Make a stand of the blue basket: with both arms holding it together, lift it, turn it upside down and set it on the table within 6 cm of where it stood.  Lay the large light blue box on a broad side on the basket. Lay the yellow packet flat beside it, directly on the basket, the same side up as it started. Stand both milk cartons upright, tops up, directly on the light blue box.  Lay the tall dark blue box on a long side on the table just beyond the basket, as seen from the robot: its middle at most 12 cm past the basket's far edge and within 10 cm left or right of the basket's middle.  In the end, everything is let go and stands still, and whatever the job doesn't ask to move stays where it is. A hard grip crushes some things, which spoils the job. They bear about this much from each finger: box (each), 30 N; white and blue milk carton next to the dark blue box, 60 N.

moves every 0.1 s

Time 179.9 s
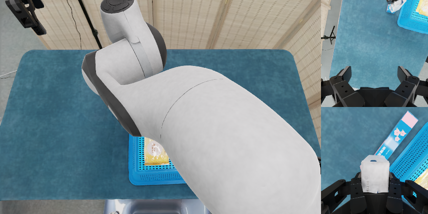C567 R483652337505600504563500423038e533552232 L425594347500600500529500404085e432547229

R516455429501516496490
R517459429502516497490
R518464431502514497490
R520470435502513498490
R521479449502510497490
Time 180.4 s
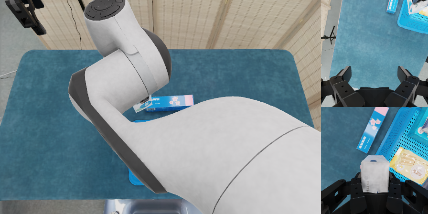C567 R484640317506600502550499413038e544545219 L425594347500600500529500404085e432547229

R523484451502511497490
R525486451502512497490
R526486447502513497490
R523487454503510497490
R526488452503511497490
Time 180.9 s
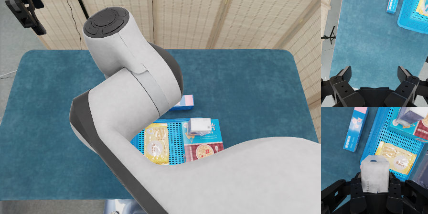C567 R487636303507600500539498408038e553542210 L425594347500600500529500404085e432547229

R530490451503512497490
R534491447503513497490
R531493456504511497490
R535495456504512497490
R539497457504513497490
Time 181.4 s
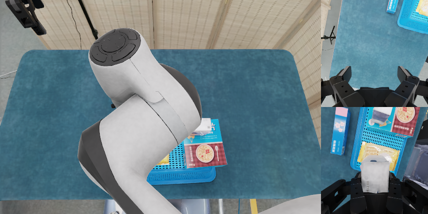C567 R493634289507600498526497404038e563541200 L425594347500600500529500404085e432547229

R544500454504515497490
R540500462504512497490
R544502465504513497490
R549504467504515497490
R554507468504517496490
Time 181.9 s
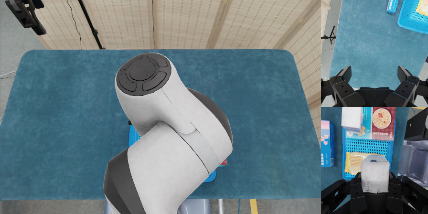C567 R504635278507600496511495401038e573543190 L425594347500600500529500404085e432547229

R547506473505514496490
R549507479505514497490
R551508485505515497490
R552509489505516496490
R550509491504514496490
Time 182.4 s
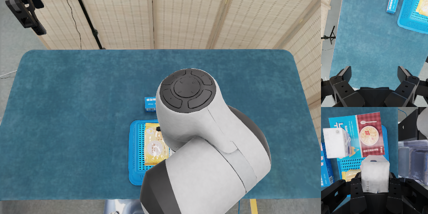C567 R518637274508600496494496400038e579545181 L425594347500600500529500404085e432547229

R543507495504510497490
R536505497504507497490
R531504499504505497490
R527504500503503498490
R524504499503502498490
